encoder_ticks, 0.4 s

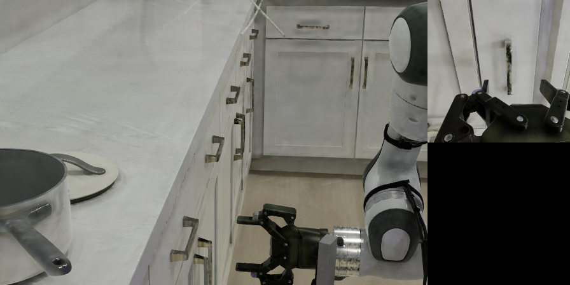R joints -18 61 -1 -101 106 95 -71, 663 41 -157, 56 83 0, 5 -3 100, 87. Camera -331 586 458, 84 -42 -35, -45 -89 0
1839,2739,2040,897,3252,3134,1244,87

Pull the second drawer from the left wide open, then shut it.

1815,2679,2022,835,3220,3105,1216,87
